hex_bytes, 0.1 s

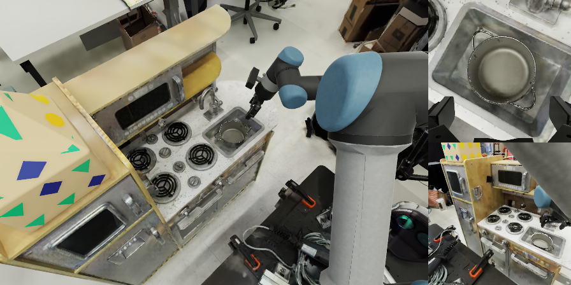R 144 790 664, -36 93 2, 30 9 95, 85. Camera 1006, 0 84 54, 100 0 0

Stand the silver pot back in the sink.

done
